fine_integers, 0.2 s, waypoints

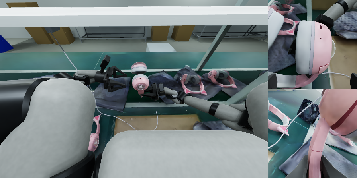R 399 16 164, -16 99 1, 86 13 49, 13. L 393 110 273, 1 -98 -21, -100 -1 -2, 78. Base. Camera 65 62 552, 69 0 -72, 0 -100 0
39854,1562,16413,-7696,-15991,-14777,1305,39276,11016,27289,13579,-13751,11245,7845,0,0,0

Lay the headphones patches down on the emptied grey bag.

39835,1546,16403,-7696,-15989,-14777,0,39161,9571,26912,13712,-13831,11297,7992,0,0,3
